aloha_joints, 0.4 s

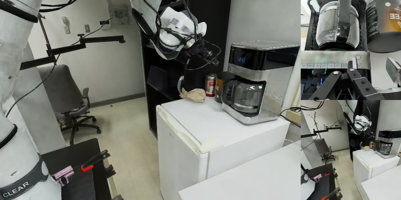R joints -1 36 22 -90 -78 150 86, 802 221 286, 74 -12 -67, 17 99 0, 46. Camera 213 -390 475, 33 84 -42, 92 -39 -7
[-0.013, 0.625, 0.389, -1.577, -1.359, 2.620, 1.494, 0.55]

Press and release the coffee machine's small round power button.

[-0.027, 0.523, 0.383, -1.705, -1.367, 2.630, 1.546, 0.99]
